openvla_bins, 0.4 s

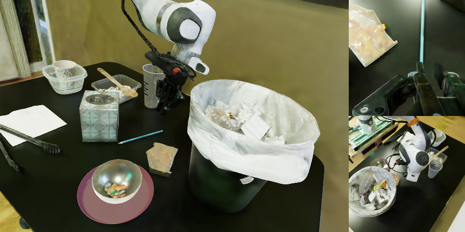R -44 -21 727, -39 85 36, -57 -53 63, 22. Camera 493, 15 -82 -55

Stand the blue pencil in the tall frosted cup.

127 128 128 128 128 128 65
